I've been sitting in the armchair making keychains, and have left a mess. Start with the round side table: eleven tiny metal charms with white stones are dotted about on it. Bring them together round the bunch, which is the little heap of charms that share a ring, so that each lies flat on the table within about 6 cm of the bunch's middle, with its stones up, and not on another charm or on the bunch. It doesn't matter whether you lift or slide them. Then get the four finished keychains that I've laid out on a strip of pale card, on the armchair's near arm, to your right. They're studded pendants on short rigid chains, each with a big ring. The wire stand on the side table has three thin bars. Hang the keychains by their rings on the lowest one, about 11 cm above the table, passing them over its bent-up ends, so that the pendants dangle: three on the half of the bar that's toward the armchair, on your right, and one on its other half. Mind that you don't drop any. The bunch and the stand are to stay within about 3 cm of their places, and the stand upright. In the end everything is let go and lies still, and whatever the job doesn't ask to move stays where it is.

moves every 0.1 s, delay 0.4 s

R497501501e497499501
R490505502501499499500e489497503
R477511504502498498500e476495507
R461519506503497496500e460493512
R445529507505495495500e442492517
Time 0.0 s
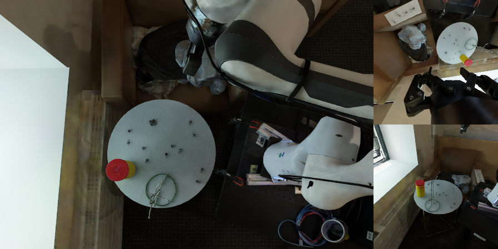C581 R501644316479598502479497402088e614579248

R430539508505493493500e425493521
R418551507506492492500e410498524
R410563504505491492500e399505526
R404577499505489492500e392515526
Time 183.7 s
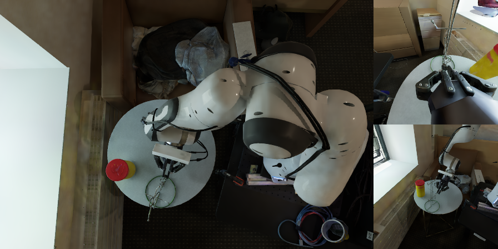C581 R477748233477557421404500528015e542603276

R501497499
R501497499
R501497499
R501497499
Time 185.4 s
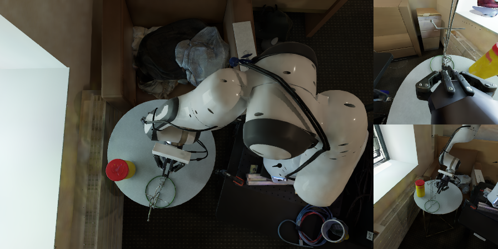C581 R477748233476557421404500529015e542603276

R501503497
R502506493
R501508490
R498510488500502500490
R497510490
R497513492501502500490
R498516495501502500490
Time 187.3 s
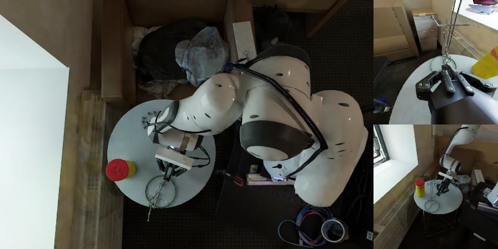C581 R478751229471557423406501535015e540605276

R494506500
R496503501
R498500501
R500498501
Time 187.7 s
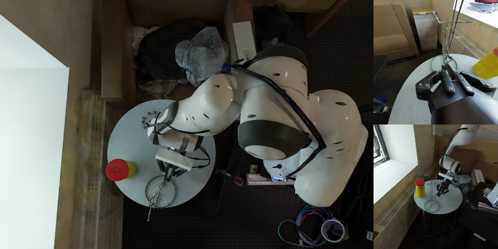C581 R478753228472557423406501535015e539606276

R501497501
R502497501
R502497501
R502497501
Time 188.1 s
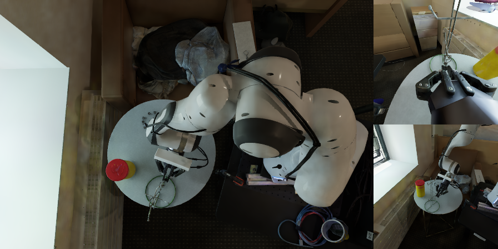C581 R477755228471557423406500535015e538608277

R502497501
R502497501
R502497501
R502497501
R502497501
R502497501
R502497501
R502498500
R502498499
R502499499
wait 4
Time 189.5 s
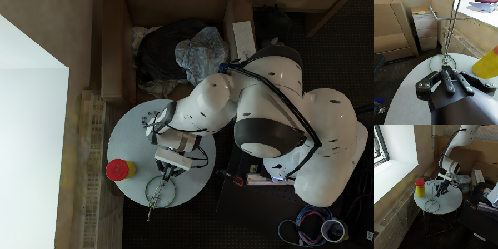C581 R477754229471557423406500535015e538607277

hold
R497500495
R495500491
R493500489
R493501489
R494502493501501500521
R495503497501501500521
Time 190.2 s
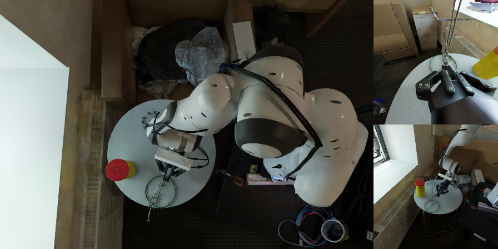C581 R477754228471557423406500535015e538607277

R499498507501501500521
R503493515501500500512
R508486527503500499500
R515481537504500498500
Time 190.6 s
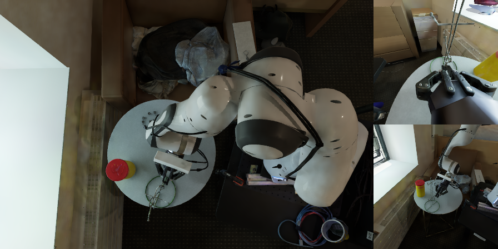C581 R476753225471556423406500535024e538607276

R520478539505499497500
R526479541509499494513
R529481541514498492513
R527486534515498491512
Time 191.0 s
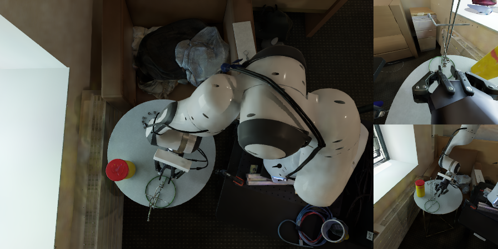C581 R476751230469558424407499537036e541604276

R528490535517498491500
R530493536519498490500
R527497532517498491500
R527498534518502490500
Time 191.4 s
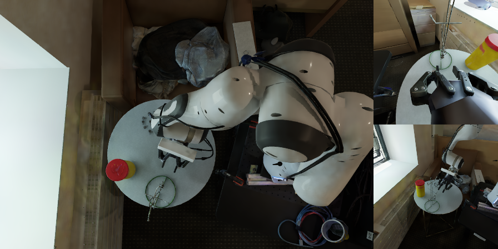C581 R482746243471566431407498537049e548597274

R527498535519506490500
R528499537519511489500
R528497536518514489500
R526496535517517488500
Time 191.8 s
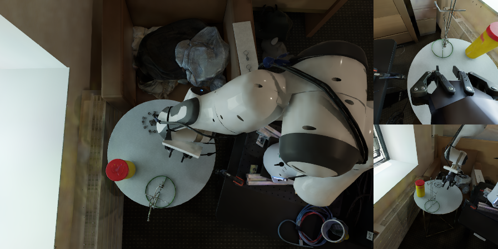C581 R490745253476579443407498538049e554590268

R524496535516518488500
R523496534516518488500
R522496534515518488500
R521497533515519488500
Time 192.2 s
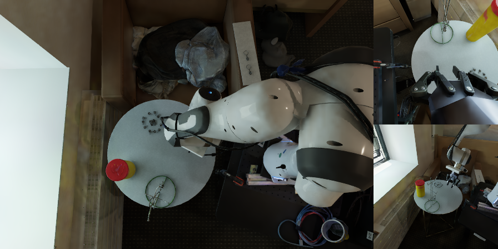C581 R498746265478590463414500551049e559587264

R520497533514519487500
R520497533513519487500
R520497533513519487500
R521497535510521490500
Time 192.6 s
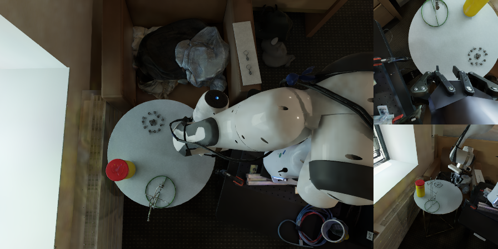C581 R507746276484597481426501567049e561585261

R522498536507522492500
R514498527505516496500
R514498530503516498500
R516499532502518499500
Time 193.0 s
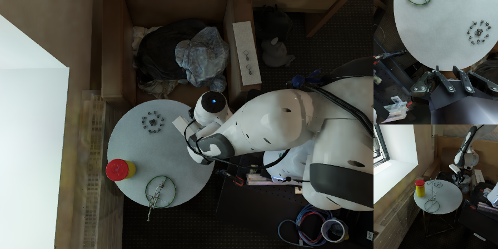C581 R515747286497600496441502581049e562584259

R513500529501515499500
R516501534501518500500
R519502538501520500500
R516503533501518500500
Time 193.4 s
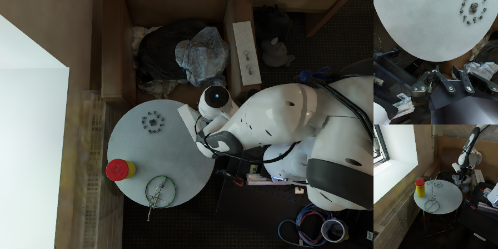C581 R521747295500600499458501591049e563584260

R518504537501519500500
R519506539501521499500
R515506536501518499500
R516508540501519499500
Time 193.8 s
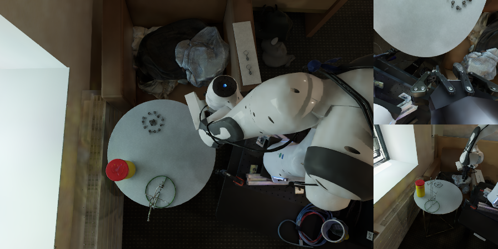C581 R528747303499600499474501597049e564584262

R516509544501520499500
R512509541501517498500
R515510544501519498500
R516511546500521498500
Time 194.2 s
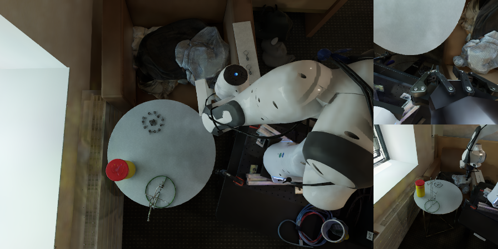C581 R535747311498600499493501600049e565584266

R513511541500518498500
R515511545500519498500
R517512548500521498500
R514511542500518498500
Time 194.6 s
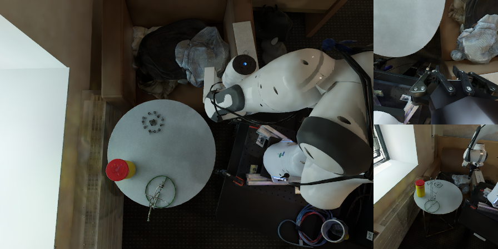C581 R541747320498600500512500599049e565585269

R516511545500519498500
R518512548500521498500
R515511543501518498500
R518511547501519498500
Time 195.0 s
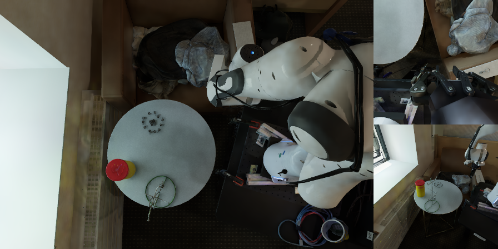C581 R547749329498600499531501595049e564587274

R520512549501521498500
R516511544500518498500
R519512547500519498500e478523521
R520512550500520498500
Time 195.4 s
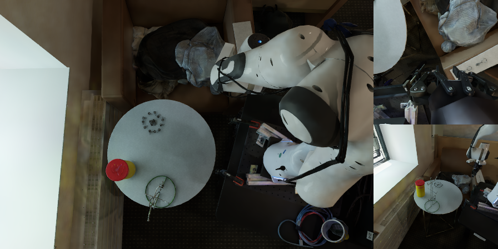C581 R553750338498600500548501588049e562590278

R517511545501517497500
R520511549501518497500
R522512551501520497500
R519511546501518497500
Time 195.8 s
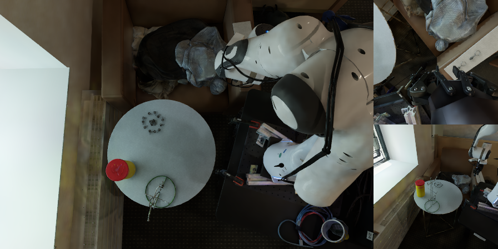C581 R559751346497600499564502577049e561593283

R521513549500519497500
R523515551500520498500
R519514546501517498500
R518523543501517497500
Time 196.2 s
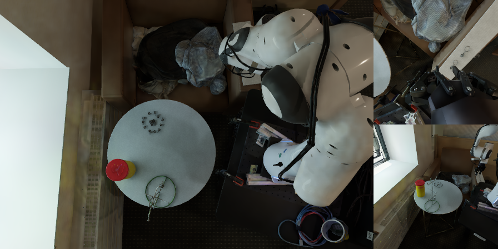C581 R565753356498600500577502563049e558597288

R515529538501517497500
R512533534500517497500
R507528528500512497500
R503527523500510497500
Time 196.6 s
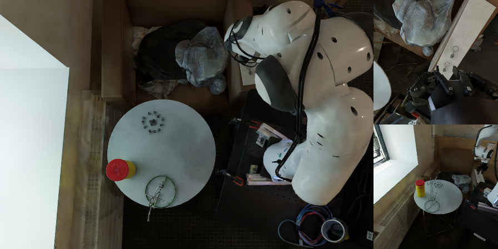C581 R571755364497600500588503548049e557602294

R500525520501508498500
R497522518501508498500
R498521517501505498500
R499519517502503498500
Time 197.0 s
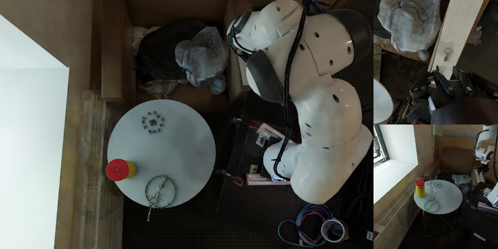C581 R575762369499600499594502534049e555608299

R500517517
R501516518502500498500
R502516518502499498500
R502516518502499498500
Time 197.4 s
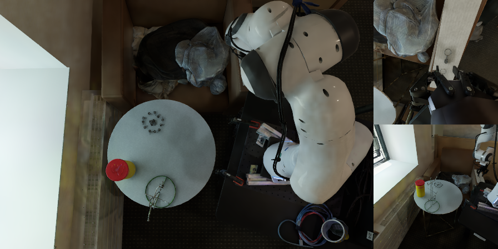C581 R574767369498600498596502528049e554612301

R501514518503499498500
R501511518503498497500
R501509517503498497500
R501507517502498498500
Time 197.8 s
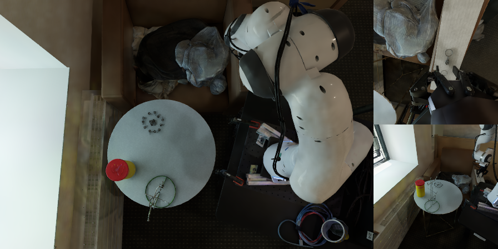C581 R574769369498600498596503526049e553614303

R501506517502498498500
R502506516502498498500
R502506514502498498500
R503506510501498498500
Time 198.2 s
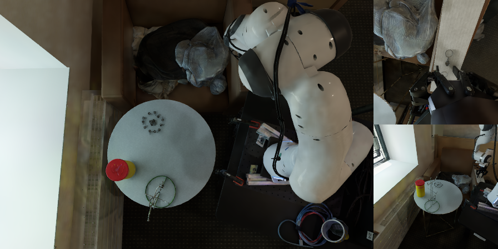C581 R574770369498600498597502526049e553615304

R503504506
R503501503
R502500500
R502500498
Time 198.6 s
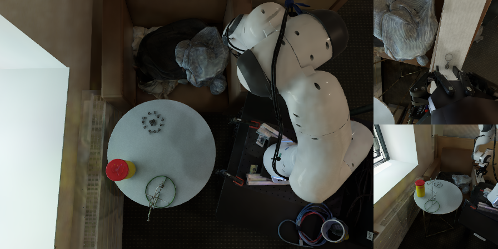C581 R574772372499600500596501527049e552617304

R501500497
R501500497
R501499497500500500477
R500498497500500500477
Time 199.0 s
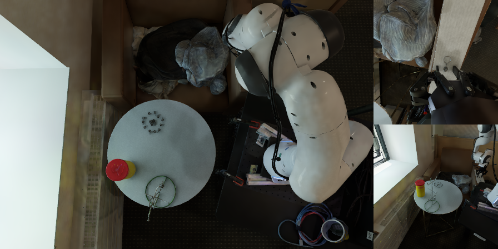C581 R574772374500600500596500528049e552618305

R500498497500500500461
R498499496499500500477
R497500495499500500474
R496500495499500500485
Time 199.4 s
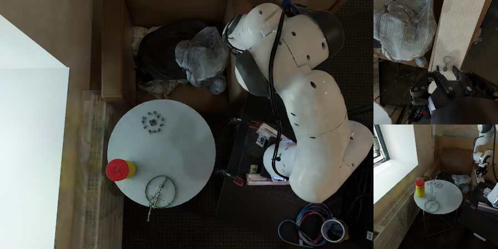C581 R575772374500600501596500528031e552618305

R496491495499500500485
R496482495499500500485
R495468493499496500490
R493455491499493500490
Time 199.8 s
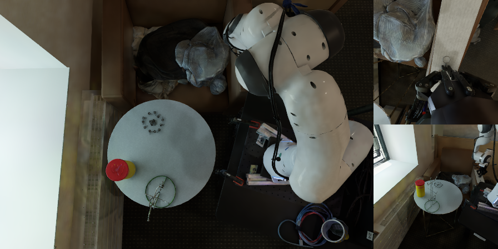C581 R575772374500600501596499528015e552618305

R487447482499487501490
R481442472498483502490
R474448460498480503490
R470454451497478503490
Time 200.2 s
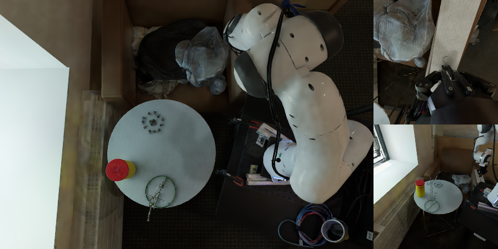C581 R576768376502600502595498531015e551616302

R468465446497478503490
R468472445498477502490
R469478446499477502490
R470481447500477501490
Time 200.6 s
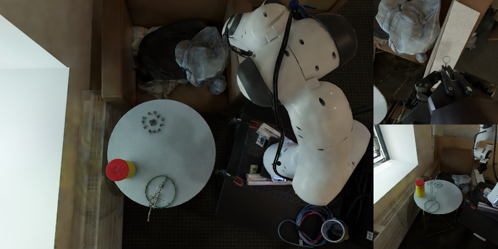C581 R571757371502600502588498547015e551607295

R469482448500477502490
R467482448500476502490
R466482449500476502490
R466482449500476503490
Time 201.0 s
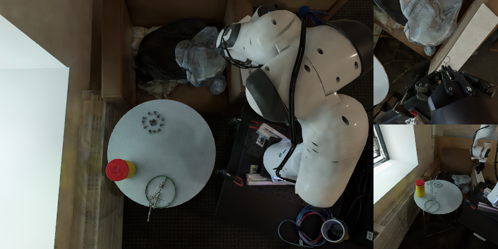C581 R562753359502600500576499565015e553599286

R466482449500476503490
R466482449500476503490
R467482450500476503490
R467482450500476503490
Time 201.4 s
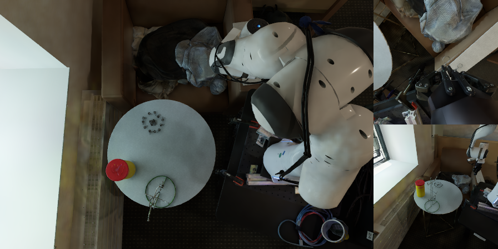C581 R554751347503600500560499580015e554595279

R467482450500476503490
R467482449500477504490
R467483449500477504490
R467483449500476504490
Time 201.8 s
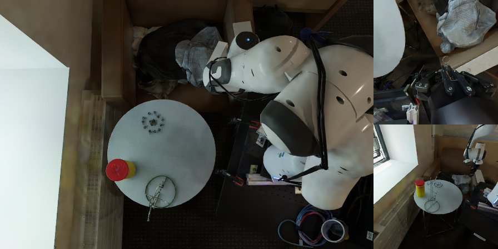C581 R545750335503600500540499592015e555591272

R467483450500476504490
R468483450500476504490
R468483450500476504490
R468483449499476504490
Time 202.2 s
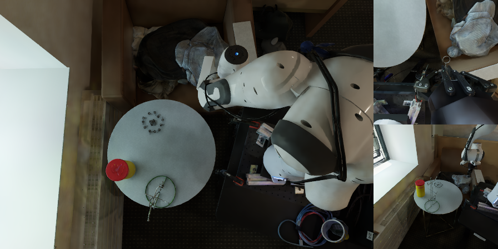C581 R536748323503600500519499598015e557588267

R468483449499477508490
R468484449498477513490
R469483450497477517490
R471483453495478519490
